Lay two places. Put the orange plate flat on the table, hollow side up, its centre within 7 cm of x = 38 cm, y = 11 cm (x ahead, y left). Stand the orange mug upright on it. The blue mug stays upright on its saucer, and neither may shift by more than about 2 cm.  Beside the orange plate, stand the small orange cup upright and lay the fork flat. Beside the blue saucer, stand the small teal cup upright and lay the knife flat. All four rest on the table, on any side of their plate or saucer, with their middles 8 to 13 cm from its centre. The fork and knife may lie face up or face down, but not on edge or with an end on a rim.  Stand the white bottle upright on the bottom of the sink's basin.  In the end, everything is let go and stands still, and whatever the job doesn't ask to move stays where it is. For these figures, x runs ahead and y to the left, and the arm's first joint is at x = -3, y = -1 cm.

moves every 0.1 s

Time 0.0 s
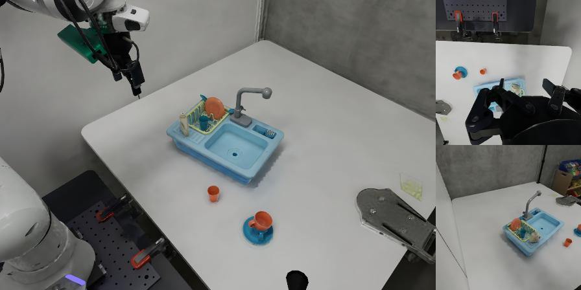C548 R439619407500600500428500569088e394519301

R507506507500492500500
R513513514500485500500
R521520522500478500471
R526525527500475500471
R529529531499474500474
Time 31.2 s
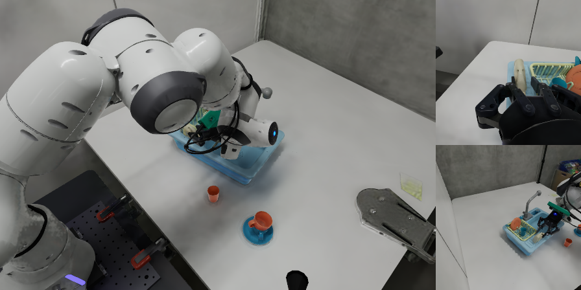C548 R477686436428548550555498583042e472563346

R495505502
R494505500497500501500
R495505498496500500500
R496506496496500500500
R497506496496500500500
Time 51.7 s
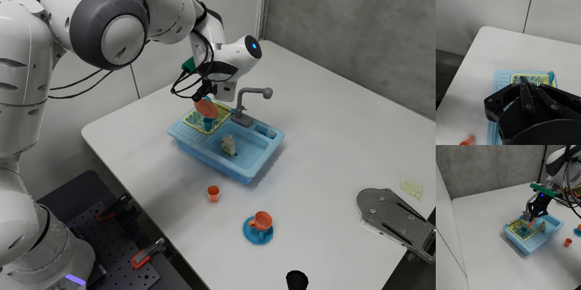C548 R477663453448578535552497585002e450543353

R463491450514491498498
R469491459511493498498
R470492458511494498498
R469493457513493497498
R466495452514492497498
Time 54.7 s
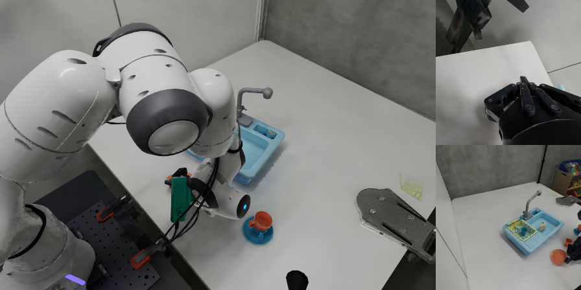C548 R456708394428545553503426567002e477563336

R493500500504498500498
R493502499503498500498
R493504499503498500498
R493504499503498500499
R493502499503498500499
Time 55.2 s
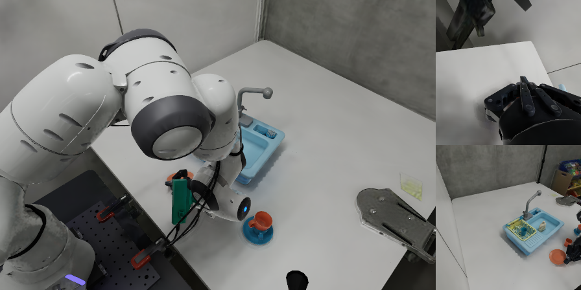C548 R456710394428544553503425566002e478566336

R493499499
R493497499
R493496499
R493496499
R493496499
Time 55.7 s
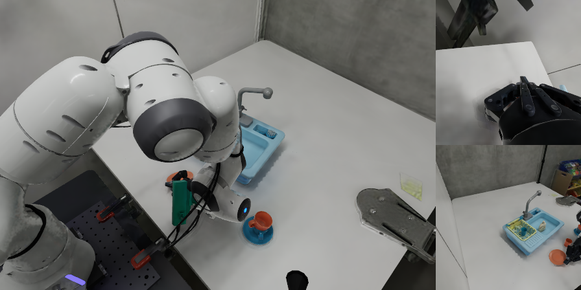C548 R456711394427544553502425566002e479567336

R494495500
R495495500
R496495500
R498496500
R500497500
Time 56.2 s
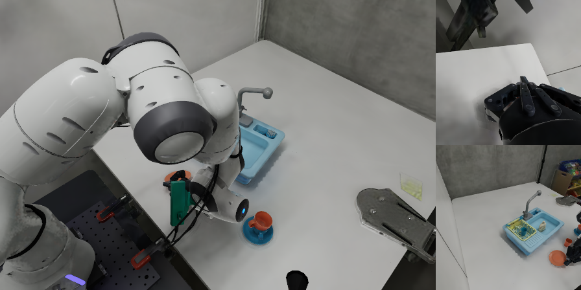C548 R454710394427543553502424565002e479567336

R501497500
R501498500
R501498500
R501498499
hold
hold
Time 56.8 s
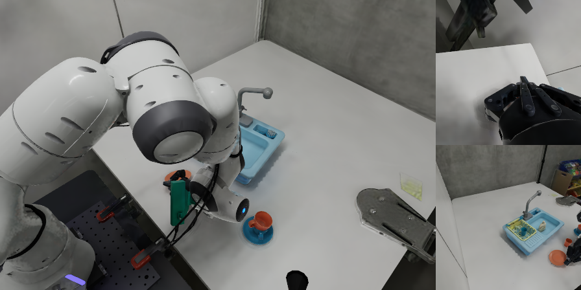C548 R454709394427543553502423564002e479566335

hold
hold
hold
hold
R500502500499500500535
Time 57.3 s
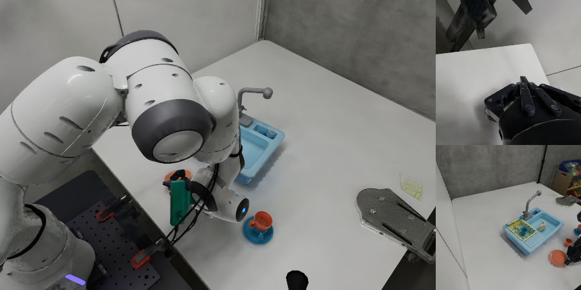C548 R454709394427543553502424564002e479566335

R500502500499500500535
R500501500499500500531
R500501500499500500521
R500501500499500500512
hold
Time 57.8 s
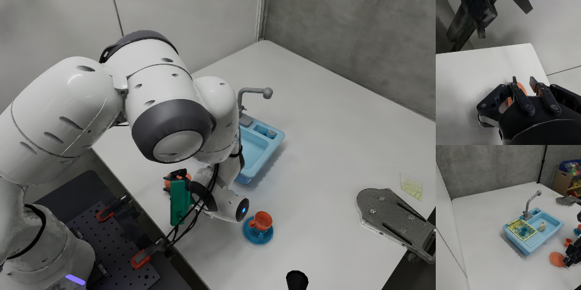C548 R454709394427543553502424565037e479566335

hold
hold
hold
hold
hold
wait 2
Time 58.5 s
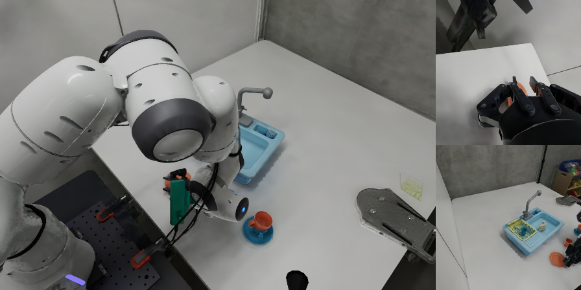C548 R454709394427544553502424565037e478566336

R500484494497503498500
R500469489494506495500
R505456494490511491500
R511448502487515488500
R515448515485516487500
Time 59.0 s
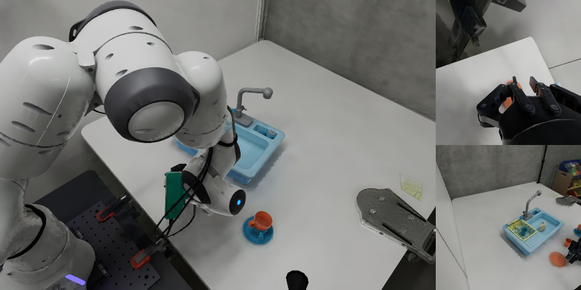C548 R457701393436554555503431572037e471553334

R516451523484516486500
R517460530484515487500
R518467534485515487500
R514477528488512490500
R516483529490512491500
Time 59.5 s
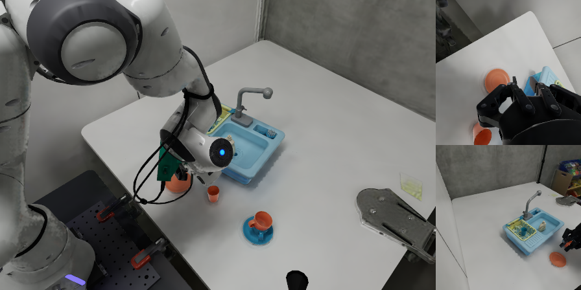C548 R465688404457574551505445584037e453536337

R519486531490512492500
R520489531491512493500
R522490537491512493500
R524490542491512492500
R523492542491511492500
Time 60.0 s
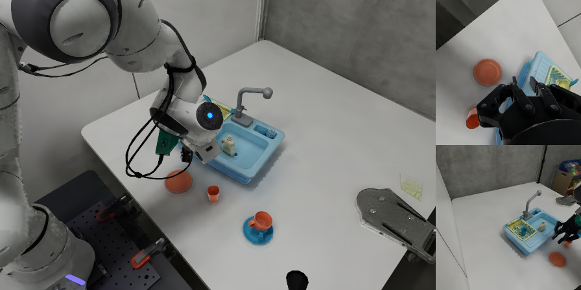C548 R472684416473585545513456589037e445533342

R524493544491510492500
R525495544490510493500
R527498542490510493500
R529501543490511493500
R529505543490511492500
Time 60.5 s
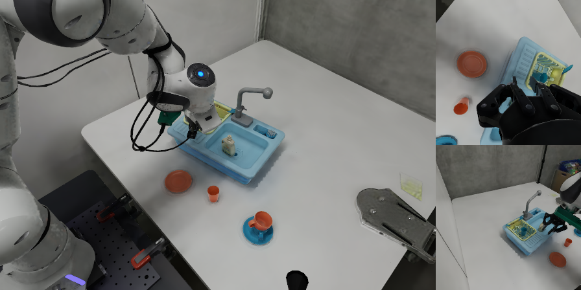C548 R479679429487592538519465592037e439534348

R529507542489511492500
R530509542489511492500
R532510543488511492500
R532511541489510492500
R533512540488510493500
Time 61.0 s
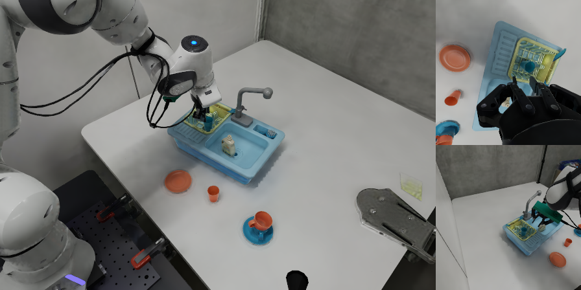C548 R489676446505597526530474592037e431539361

R535513539487510493500
R535513536487510493500
R537514537486510492500
R538516535486510492500
R537517533486509492500
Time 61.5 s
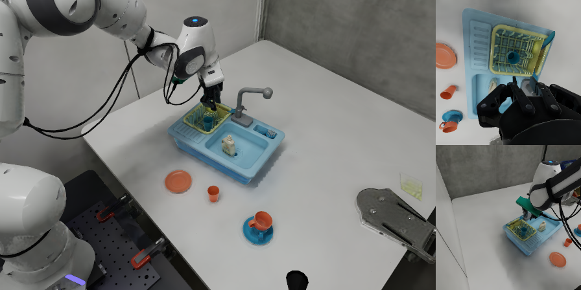C548 R499674459517598512541482589037e425549373

R529518524489506494500
R526518520490505495500
R523517517490504495500
R522515515490504496500
R519514513491503496500
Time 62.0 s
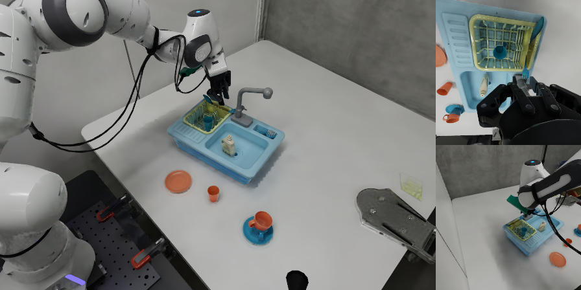C548 R506675466524597502547486587037e424560380

R516515511492502497500
R514515509493502498500
R512515507493501498500
R512515506493501498500
R511515506493501498500
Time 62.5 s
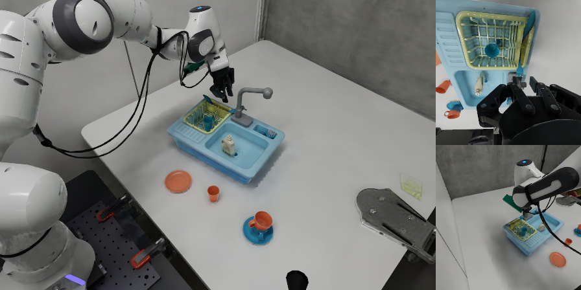C548 R510675470527596498550488586037e425567383

R510515504494501499500
R508515502495500500500
R506515499495500500500
R505514497496499501500
R504514497496499501500
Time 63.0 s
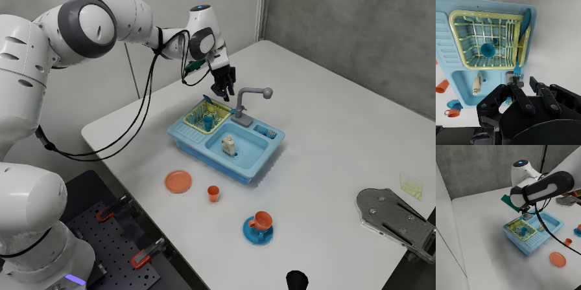C548 R511675472529596496551488585037e426570385

R504514496496499501500
R504512498497499501500
R502509500
R500505501
R498501502
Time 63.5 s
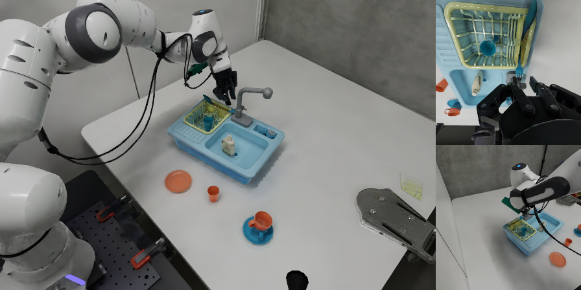C548 R512679471529595492551491586037e427573386

R498499502
R498498501
R498498499
R499499498
R499499498
R499499498
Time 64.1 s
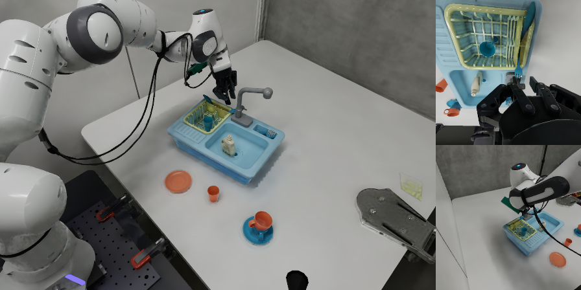C548 R512679471529596493551491586037e428574386

R498499498
R498499498
R498499499
R501508497
R503516496500501500500
R506522495
R507521497500502499500
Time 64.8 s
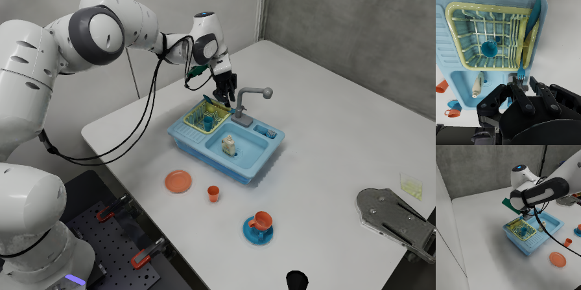C548 R512682470527596492551493586037e428574386

R508521500
R508519503
R508517506
R509516507502501498500
R509515508502501498500
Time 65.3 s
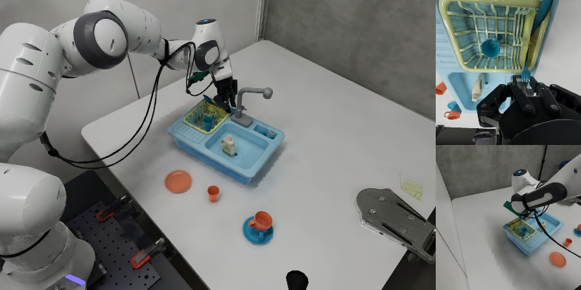C548 R513687468526596490551495586037e429577386

R509515508503501498500
R509515508503501498500
R508513508503501498500
R507510508502501498500
R506508509502501498500
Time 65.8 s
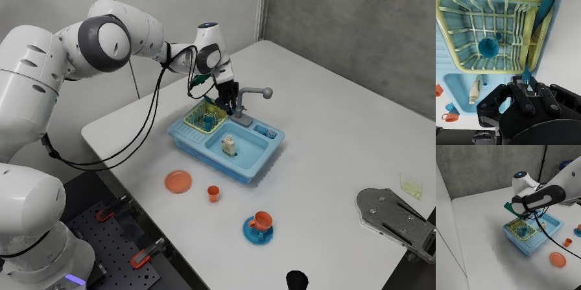C548 R514689468527596490551494586037e430579386

R505507508
R505507508
R505507507
R505507506
R504506505
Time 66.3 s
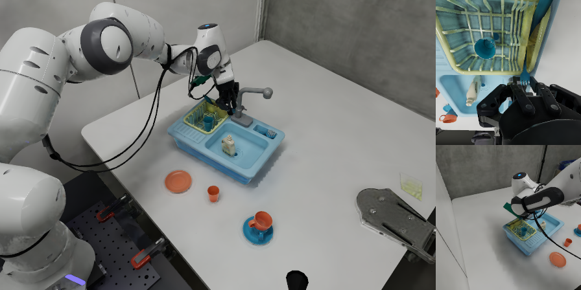C548 R515691469527596491551493586037e431580386

R502503504
R501500502
R501498500
R501497499
R500497499
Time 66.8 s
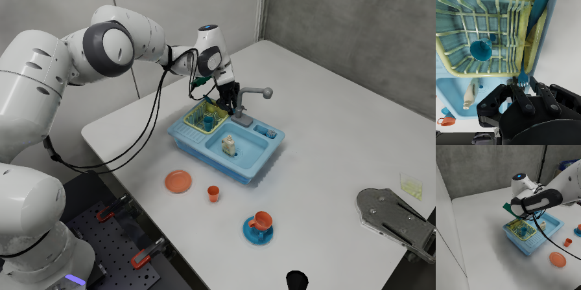C548 R516691470528596492552492585037e431582387

R499498498
R498499498
R498499498
R498499498
R498499498
R498500498
R498500498
R499500498
R499500498
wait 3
R499499499500500500464
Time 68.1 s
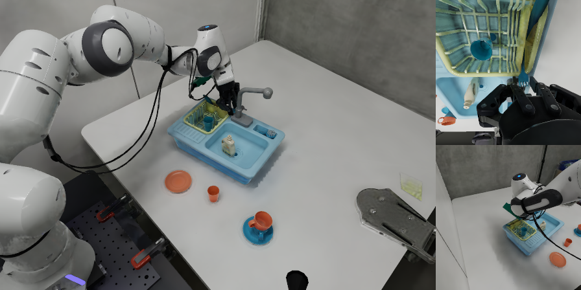C548 R515691470528596492552492585035e431582387

R499499499500500500464
R500499499500500500467
R500499499500500500478
R500499500500500500479
R500499500500500500479
R500499500500500500479
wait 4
R501487501
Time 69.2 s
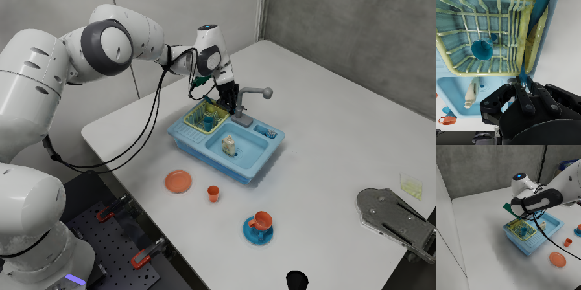C548 R515691469528596492552492585022e431581387

R501475500
R500458499
R499445496
R489451483500497505490
R481461471500494508490
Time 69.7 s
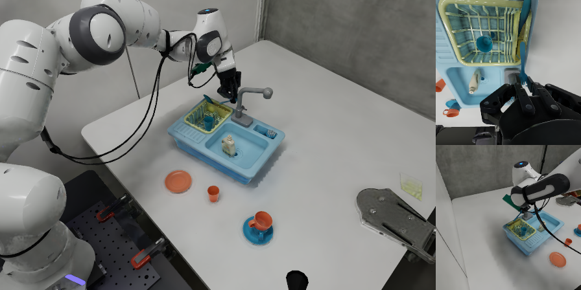C548 R516678471528596494553490584022e429574385

R475474460500492510490
R470488454501492511490
R467498454502492511490
R465503453502493510490
R471503464502494508490
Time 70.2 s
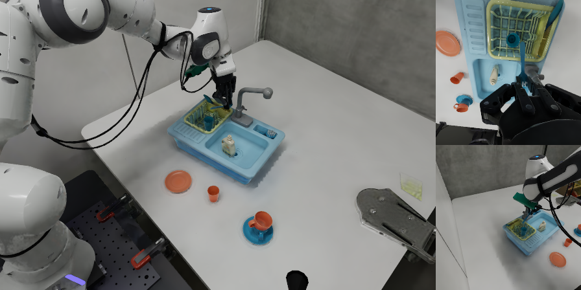C548 R508673454517598495547496588022e427555377

R473503466503495507490
R474503465504494507490
R474504461504494507490
R479502469503495506490
R479502468503496506490
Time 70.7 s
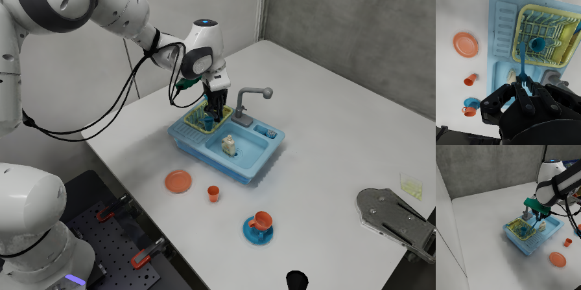C548 R500676440510599496543499590022e425546370

R480502467504496506490
R479503463504495506490
R484502471504496505490
R484501470504496505490
R483502469504496506490
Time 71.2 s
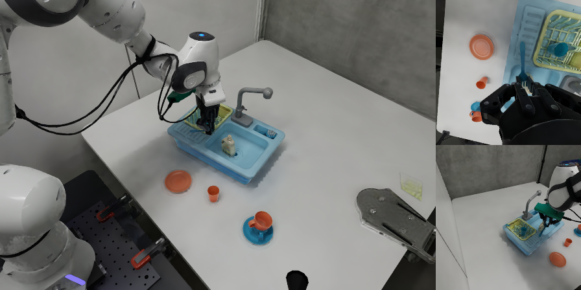C548 R493679427504600498539500592022e426539364

R481504465504495506490
R486502472504496505490
R486503471504496505490
R486504470505496505490
R484506466505496505490
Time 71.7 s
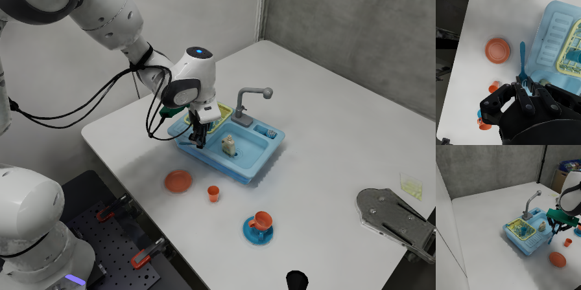C548 R485683413496600500535502594022e427535358

R489504473504497504490
R489505473504497504490
R488507473504496505490
R486510469504496505490
R491507475504497504490
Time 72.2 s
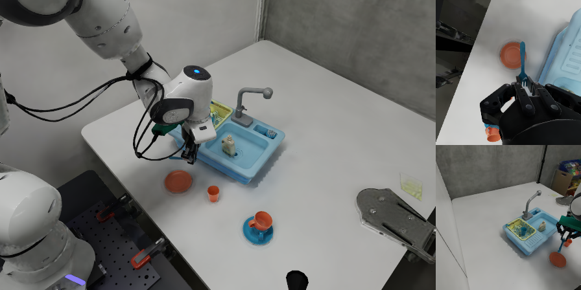C548 R478688400489599501531502595022e430532353

R492510475504497504490
R491513475504496504490
R490517471504496505490
R494514478504497503490
R496519480503497503490
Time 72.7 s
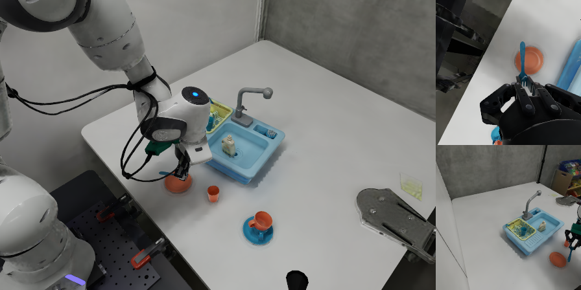C548 R472693389483598502527502596022e433532351

R497525481503497503490
R496533479503496504490
R500530484503497503490
R502533485502497503490
R503532488502497503490
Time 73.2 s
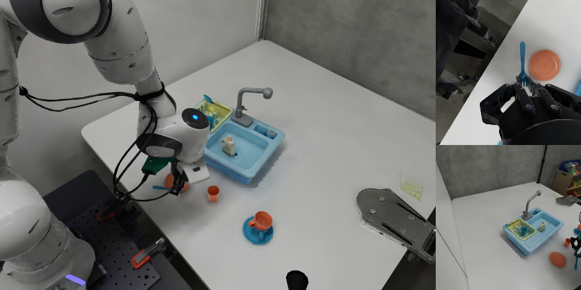C548 R467702379477597504523502597022e440536352

R503531490502498503490
R504529493502498502490
R506526496503499502490
R508520502
R510518505
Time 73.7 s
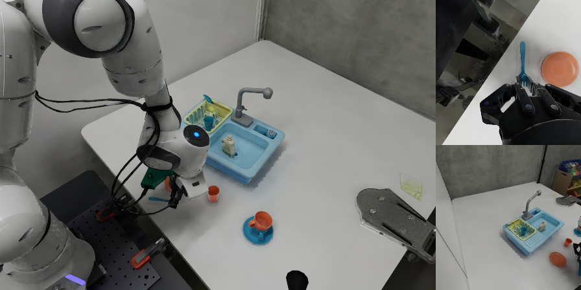C548 R465709374473596503520502598022e446540353

R511517507
R511517507
R511518507
R511518506
R511518506502500500490
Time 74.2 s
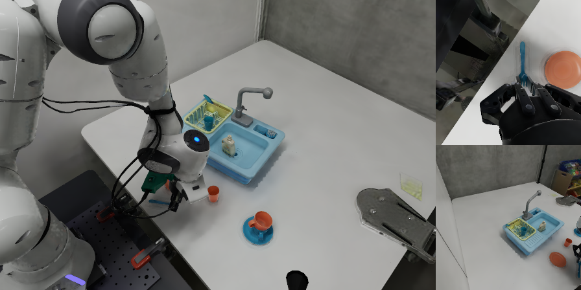C548 R464713373473596504520502598022e449543354

R511517507
R512514507
R512511508
R512509508
R511508508
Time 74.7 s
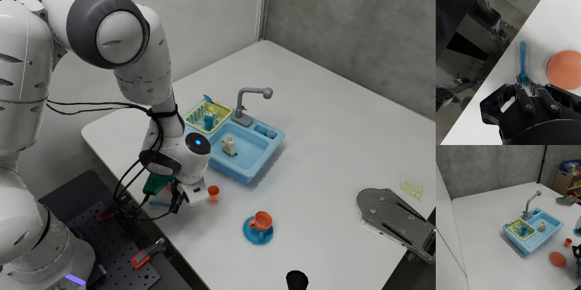C548 R464714373472596503519502598022e451545355

R511507508
R509507506
R507506504
R503504502
hold
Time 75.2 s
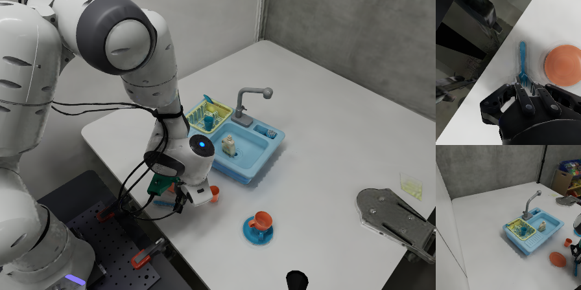C548 R467716375473596506520500598022e453547355

hold
R499498500
R499497500
R500497499
R500497499
R500497499
R500497499
R500497499
R500497499
R499498499500500500514
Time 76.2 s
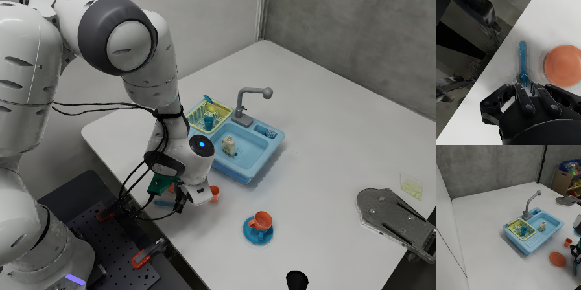C548 R467717375473596506520500598022e453548355

R499498499500500500513
R499498499499500500513
R499499499499500500505
hold
hold
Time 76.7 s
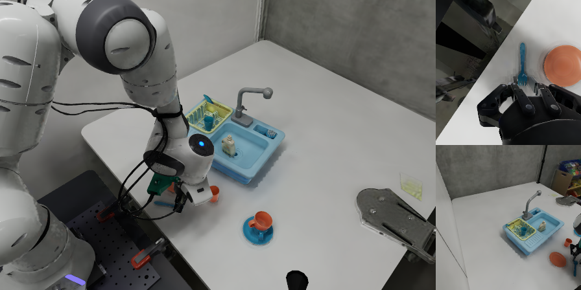C548 R467716375473596505519500598035e453547355

hold
hold
hold
hold
hold
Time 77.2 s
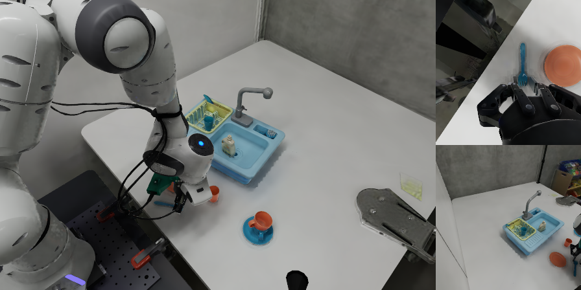C548 R467716375473596505520500598035e452546355

R501479509501501500500
R503459518501502500500
R505443532502504501500
R505435543502506501500
R505437552503508500500
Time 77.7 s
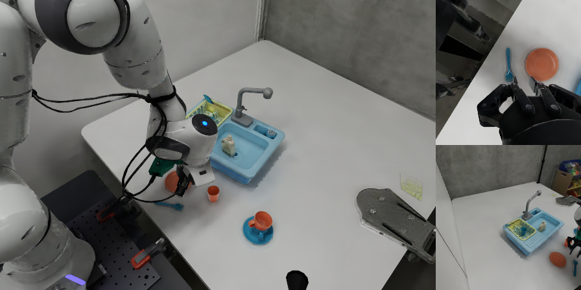C548 R470702385474596507525499597035e444538352

R505443555502508500500
R506458552502507501500
R508470548501507501500
R511480545501506501500
R510490532500504501500
